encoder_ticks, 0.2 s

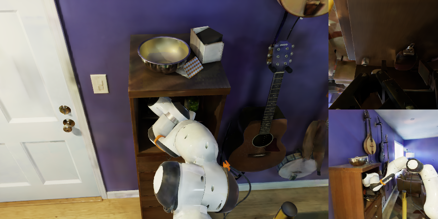R joints -44 27 45 -102 -66 114 109, 666 -189 244, 14 -62 -77, 97 22 0, 53. Camera -188 0 1212, 73 -2 -69, -1 -100 1
1552,2351,2563,884,1296,3346,3288,53

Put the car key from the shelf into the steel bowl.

1557,2363,2554,888,1276,3354,3288,53
